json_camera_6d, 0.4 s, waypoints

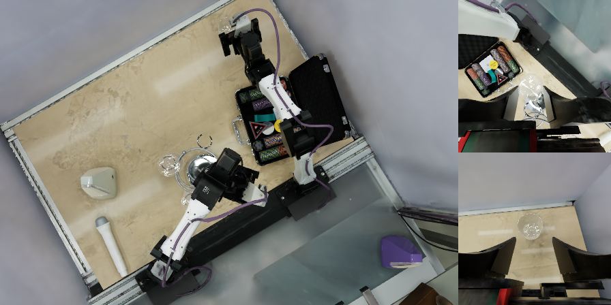R 22 -419 1464, -38 -78 50, 91 -42 3, 87. L 53 98 1311, 67 16 73, -27 96 3, 56. Camera 1572, 1 -6 -100
{"right": {"position": [0.022, -0.419, 1.464], "rotation": [-0.192, -0.462, -0.866, 0.905, -0.425, 0.026], "gripper": 0.087}, "left": {"position": [0.053, 0.098, 1.311], "rotation": [0.697, 0.215, -0.684, -0.267, 0.963, 0.031], "gripper": 0.056}}

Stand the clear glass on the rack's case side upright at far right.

{"right": {"position": [0.051, -0.367, 1.401], "rotation": [0.070, -0.686, -0.724, 0.834, -0.358, 0.419], "gripper": 0.087}, "left": {"position": [0.069, 0.007, 1.289], "rotation": [0.539, 0.267, -0.799, -0.127, 0.963, 0.236], "gripper": 0.043}}
